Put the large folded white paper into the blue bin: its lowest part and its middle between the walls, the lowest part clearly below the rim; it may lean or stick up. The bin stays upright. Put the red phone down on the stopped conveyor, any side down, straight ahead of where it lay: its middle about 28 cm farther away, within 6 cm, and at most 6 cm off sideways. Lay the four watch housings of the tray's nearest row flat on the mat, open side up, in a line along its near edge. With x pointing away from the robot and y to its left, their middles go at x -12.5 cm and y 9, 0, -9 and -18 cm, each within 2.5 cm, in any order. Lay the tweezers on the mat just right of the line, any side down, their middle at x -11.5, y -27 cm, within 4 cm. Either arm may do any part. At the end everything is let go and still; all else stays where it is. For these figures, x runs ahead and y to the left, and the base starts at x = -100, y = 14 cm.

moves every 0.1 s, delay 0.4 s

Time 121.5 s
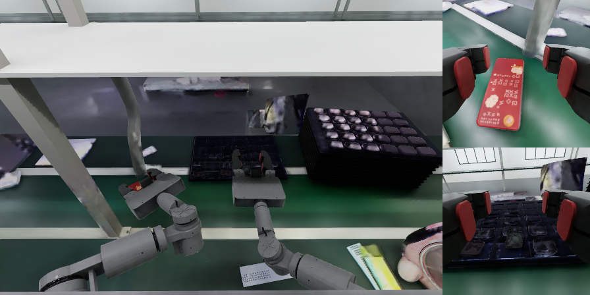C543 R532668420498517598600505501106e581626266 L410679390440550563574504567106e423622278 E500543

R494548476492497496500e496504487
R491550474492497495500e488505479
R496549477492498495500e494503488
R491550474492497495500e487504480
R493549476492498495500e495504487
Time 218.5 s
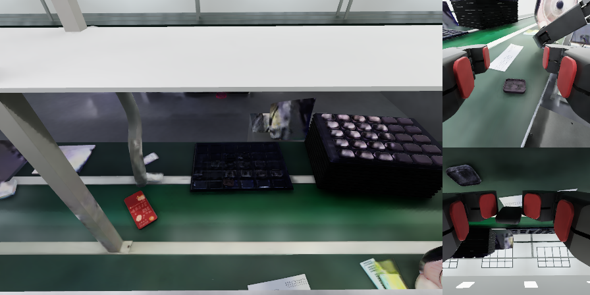C543 R556690275500564577400498502012e617634215 L512684272586524546546504411106e356628216 E500543

R499504500
R500505500
R500504500
R500504500
R500504500
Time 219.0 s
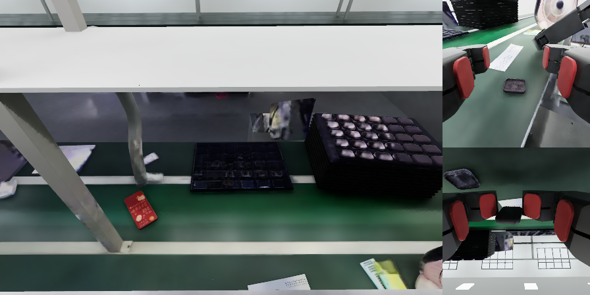C543 R556692275500565576400499502012e617634214 L512684272586524546546504411106e356628216 E500543

R500504500
R500504500
R500502500e503498496
Re503498495
hold
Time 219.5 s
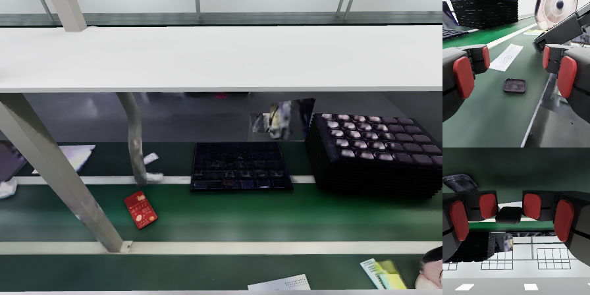C543 R555695275500565576400498502012e618634214 L512684272586524546546504411106e356628216 E500543

hold
hold
R500501500499500500540
R500502500499500500540
R500501500500500500540
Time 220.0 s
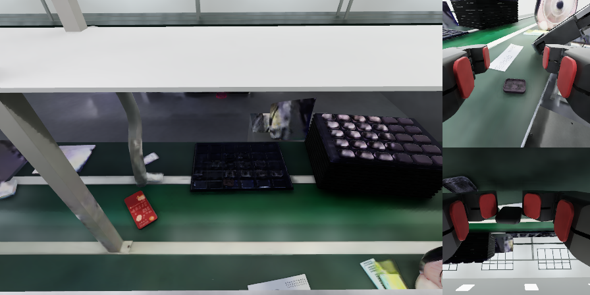C543 R555695275500565576400498502012e618634214 L512684272586524546546504411106e356628216 E500543

R500500499500500500540
R500498500500500500540
R500497500500500500526
R500491500500500500511
R500485500
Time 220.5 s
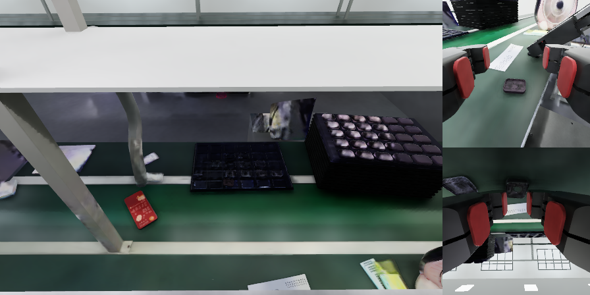C543 R555696275500565576400498502070e618633214 L512684272586524546546504411106e356628216 E500543

R499475500
R500467500
R500479500e499496490
R500496500e502497493
hold
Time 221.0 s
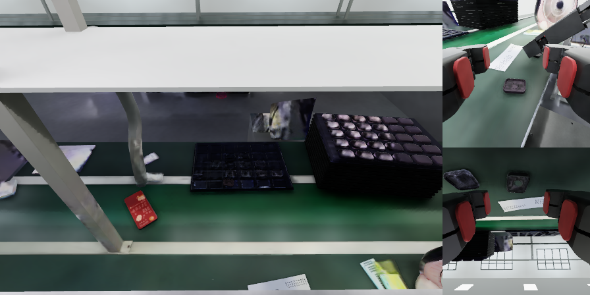C543 R556691275500565576400499501106e618633213 L512684272586524546546504411106e356628216 E500543

hold
hold
B500496500
B500491500
B500486500
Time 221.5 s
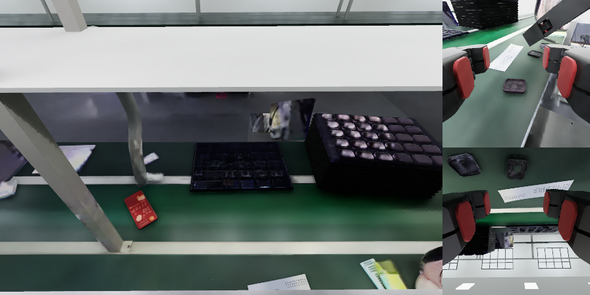C543 R555684275500565576400498502106e617633210 L512684272586524546546504411106e356628216 E500543

B500482500
B500480500
B501479500
B501479500
B501480500
B501480500
B500480500
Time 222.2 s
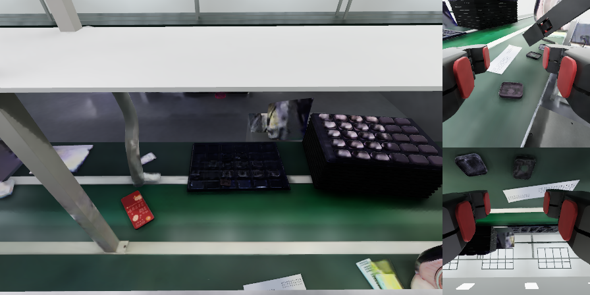C543 R555683274500565576400498501106e617632209 L512684271585524546547504412106e356628214 E500543

B500480500
B500480500
B500480500
B501480500
B501479500
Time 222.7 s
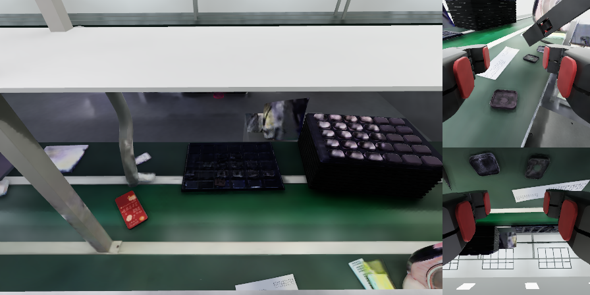C542 R559679275502565576400498504106e619628208 L516679273586524544545504411106e358624219 E500543

B501479500
B501479501
B500479500
B500480500
B500480500
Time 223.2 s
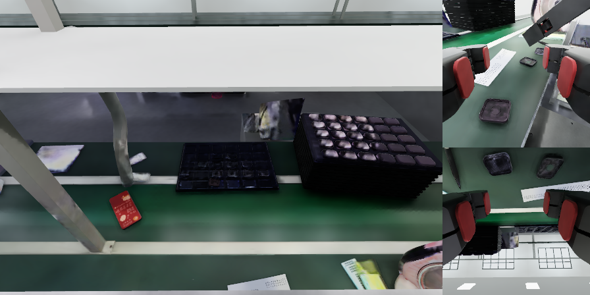C543 R560678277500565576400498501106e622626212 L517678274585524546547504412106e361622216 E500543

B500480500
B500480500
B500480500
B501485500
B501490500
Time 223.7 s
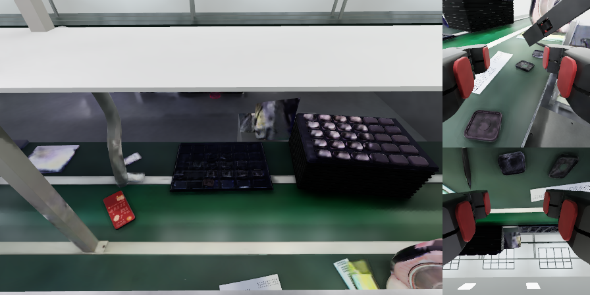C543 R564682272500565576400498502106e625631207 L521683269585524546546504411106e364627212 E500543

B501494500
hold
hold
hold
hold
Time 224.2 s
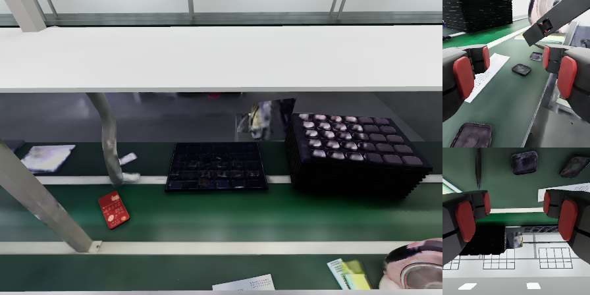C543 R560680278499565576400498500106e622629213 L517680274585524547548504412106e362625214 E500543

L499502510501499500500e502502502
L497506537502494500500e510508507
L493511573502487500500e521515513
L486513605503481500500e531520520
L478509628504477499500e539522528
L469504641504474499500e545521535
L460498645503471498500e550518541
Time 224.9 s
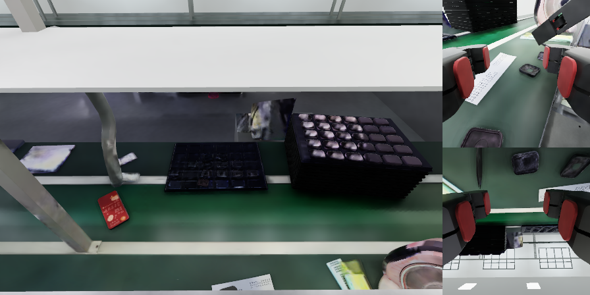C543 R559680278499565576400498500106e622629213 L515683288580524555555506417106e367628218 E500543

L454494638501471497500e552512545
L453493619499473497500e549506545
L456491598499476498500e545500542
L462491577498480498500e539496537
L473493553498485498500e529494528
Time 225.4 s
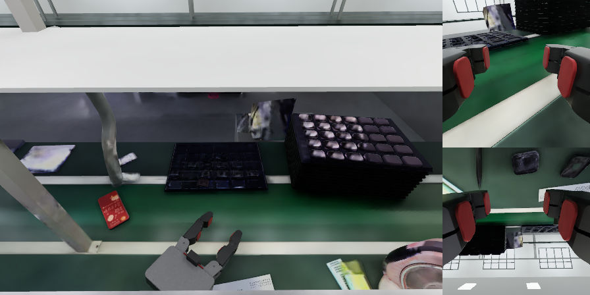C543 R558680276499565576400498501106e620629212 L495686359546519587587508452106e387637235 E500543

L486495529499492499500e518496516
L495496511e506498505
hold
hold
hold
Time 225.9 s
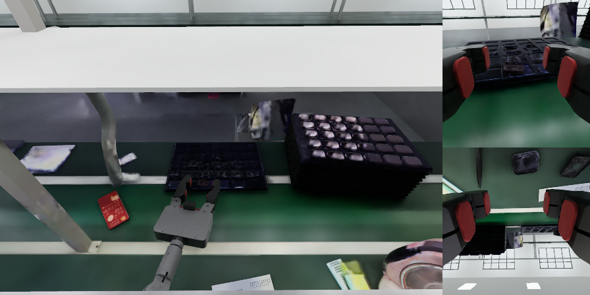C543 R558680276499565576400498501106e620629211 L477682395516520597598504483106e405637252 E500543

hold
L500501501
L500502502500499500500
L500503503
L501503503
L501502503500499500500
L501502503
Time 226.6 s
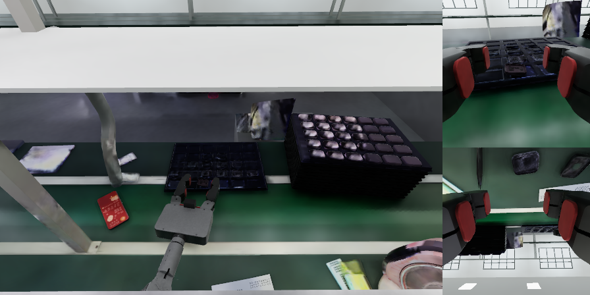C543 R558680276499565576400498501106e620629212 L477684395516521596598505483106e406636253 E500543

L501502503500499500500
L500502503
L500501502
L500501502500499501500
L501502503
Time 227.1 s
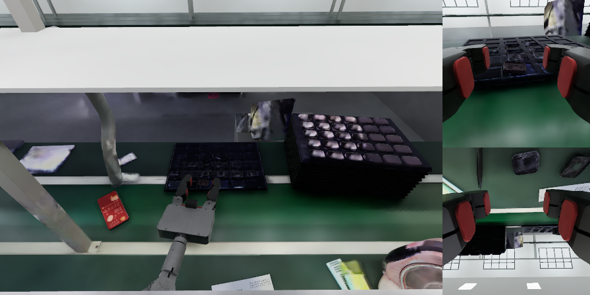C543 R558680276499565576400498501106e620629212 L477686397514521597599505485106e409636255 E500543

L501502503
L500502503500499500500
L500502503
L501502503
L501502503500499500500
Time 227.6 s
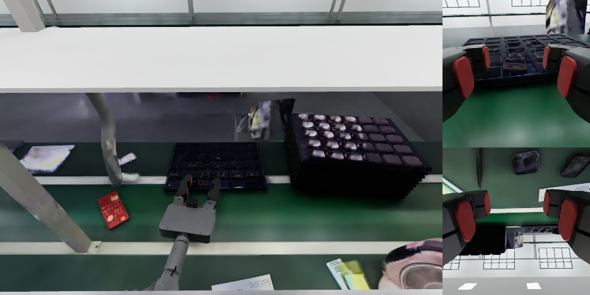C543 R558680276499565576400498501106e620629212 L478687398513522597599506486106e411635257 E500543

L501502503
L501501502
L500501501
L500502500
L500502500
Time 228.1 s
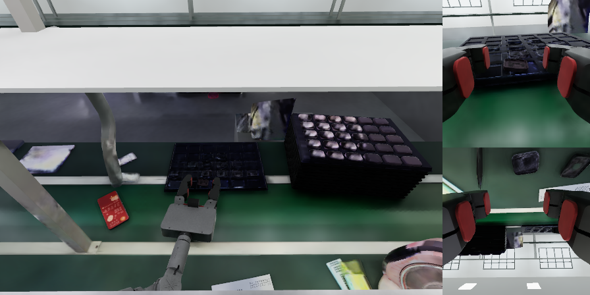C543 R558680276499565576400498501106e620629212 L478688399511522597599506487106e413634259 E500543

L500502500
L500502500
L500502500
L500502501
L500503501
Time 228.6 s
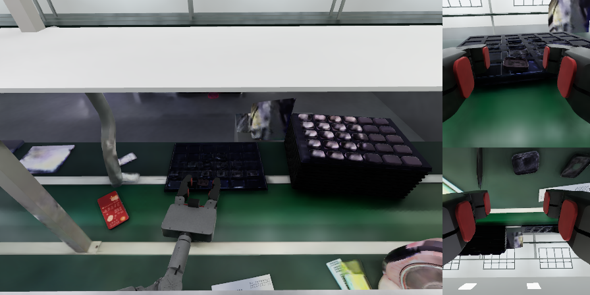C543 R558680276499565576400498501106e620629212 L477689399511522597599506487106e414634260 E500543

L500500500
L500500500
hold
hold
hold
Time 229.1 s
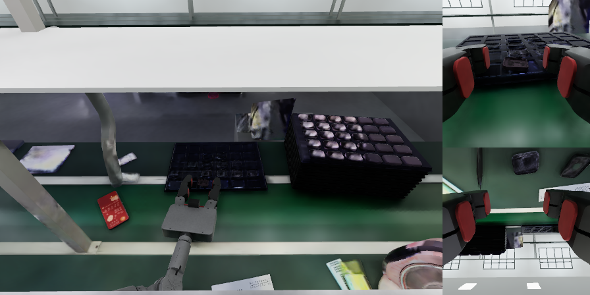C543 R558680276499565576400498501106e620629212 L478689400511521597599506487106e415633260 E500543

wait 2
L500499500
L500499500500500500479
L500499500500500500479
L500500500500500500507
hold
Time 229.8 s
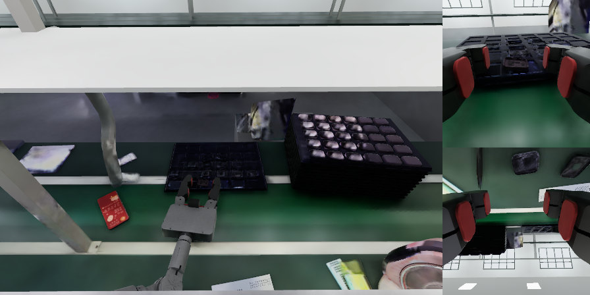C543 R558680276499565576400498501106e620629212 L478689400511521597599506487106e415633260 E500543

hold
L500499500500500499506
hold
hold
hold
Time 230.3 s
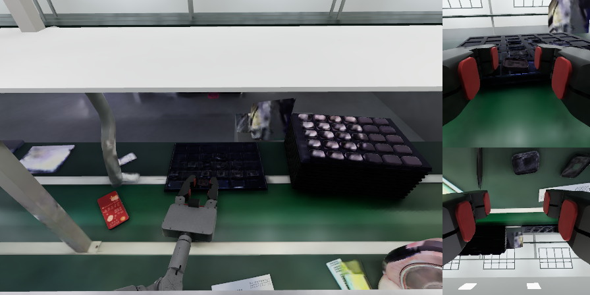C543 R558680276499565576400498501106e620629212 L478689400511521597599506487086e415633261 E500543

hold
hold
hold
hold
hold
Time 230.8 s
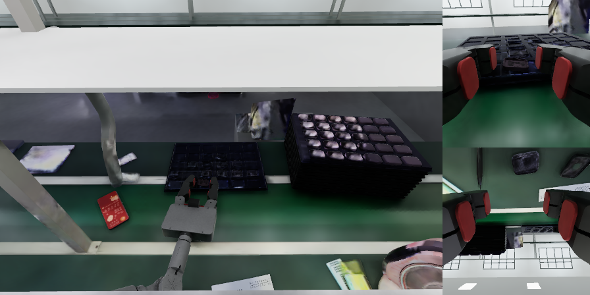C543 R558680276499565576400498501106e620629212 L478689400511521597599506487085e415633261 E500543

hold
hold
L500500500500500500505
hold
hold
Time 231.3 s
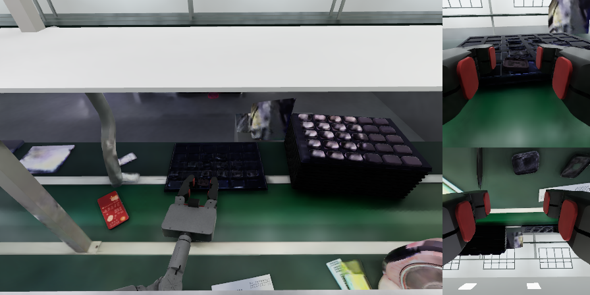C543 R558680276499565576400498501106e620629212 L478689400511521597599506487080e415633261 E500543

hold
L500499500500500500505
hold
hold
L500500500500500500505
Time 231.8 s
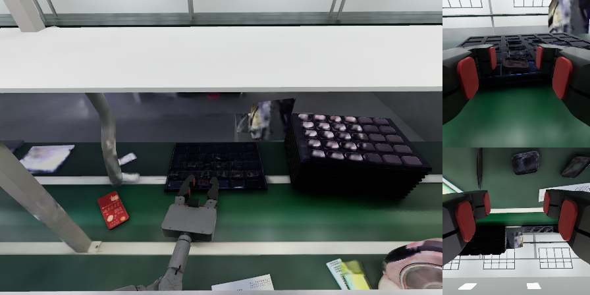C543 R558680276499565576400498501106e620629212 L478689400511521597599506487086e415633261 E500543

hold
hold
L500500500500500500506
hold
hold
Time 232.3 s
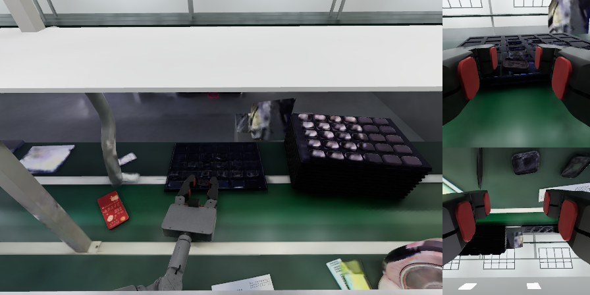C543 R558680276499565576400498501106e620629212 L478689400511521597599506487082e414633260 E500543

L500500500500500500508
hold
hold
hold
hold
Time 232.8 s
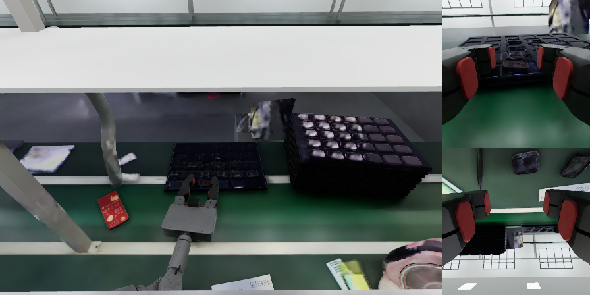C543 R558680276499565576400498501106e620629212 L478689400511521597599506487088e414633260 E500543

hold
hold
hold
hold
hold
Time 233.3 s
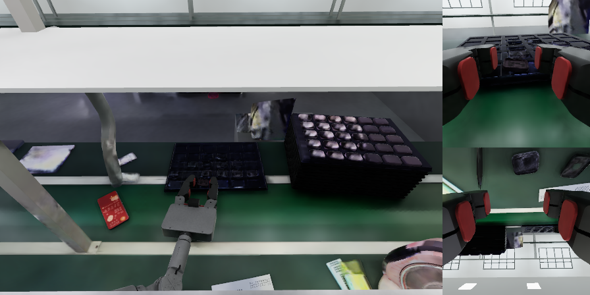C543 R558680276499565576400498501106e620629212 L478689400511521597599506487085e414633260 E500543

L500500500500500500505
hold
hold
L500500500500500500491
L500500500500500500482
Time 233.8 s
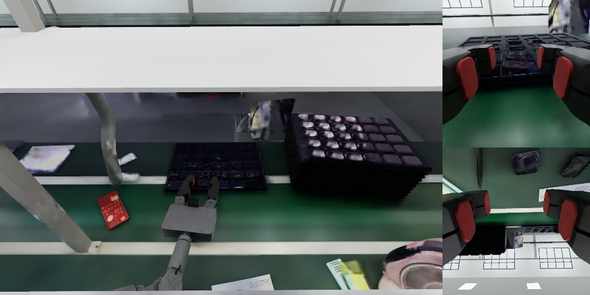C543 R558680276499565576400498501106e620629212 L477689400511521597599506487086e414633260 E500543

L500502500
L500503500
L500502500
hold
hold
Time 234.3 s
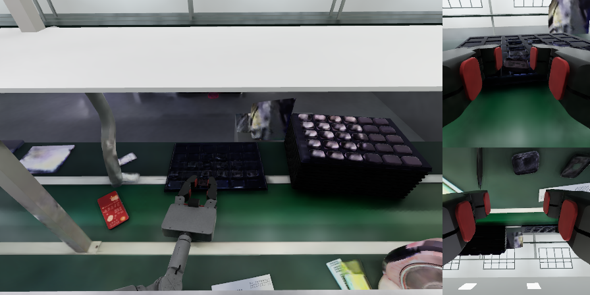C543 R558680276499565576400498501106e620629212 L477689400511521597599505487071e415633261 E500543

hold
hold
hold
hold
hold
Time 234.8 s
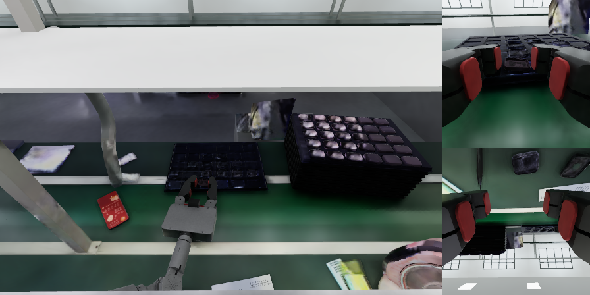C543 R558680276499565576400498501106e620629212 L478689400511521597599505487070e415633261 E500543

hold
hold
hold
hold
hold
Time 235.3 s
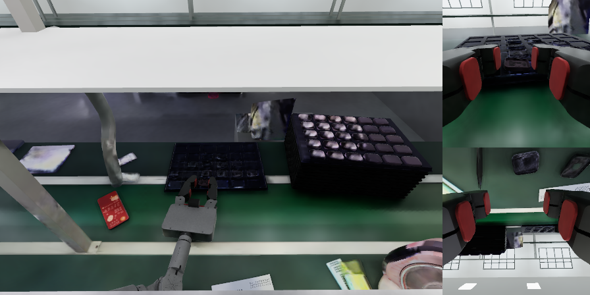C543 R558680276499565576400498501106e620629212 L478689400511521597599505487069e415633261 E500543

hold
hold
hold
hold
hold
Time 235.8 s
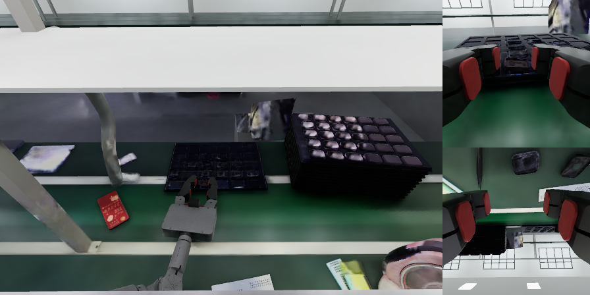C543 R558680276499565576400498501106e620629212 L478689400511521597599505487069e415633261 E500543

hold
L501501500
L501503500
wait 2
L501500500500500501460
L500500500500500501460
L500501500500500500463
L500500500500500500485
L500499500500500500494
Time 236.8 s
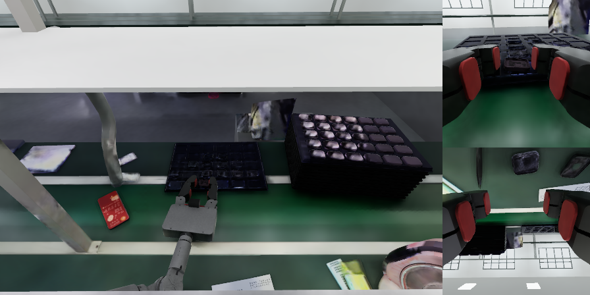C543 R558680276499565576400498501106e620629211 L478690400511520597599505487048e416633262 E500543

L500500500500500500494
L500500500500500500494
L500500501
L500500502
L501500504
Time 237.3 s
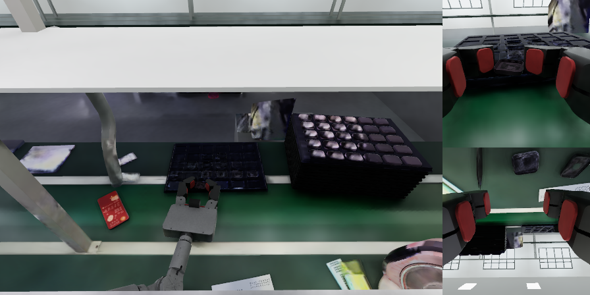C543 R558680276499565576400498501106e620629212 L478690400511521597599506487017e416632262 E500543

L501500506
L501499505
L500499503
L500498502
L500496501
L500491501
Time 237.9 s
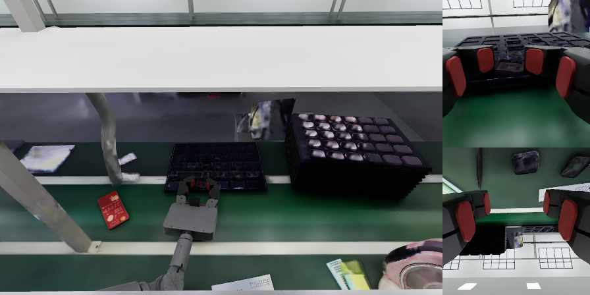C543 R558680276499565576400498501106e620629212 L478690402511521597599507487017e416632263 E500543

L500488500
L500479498
L499470497
L499482498
L499497499
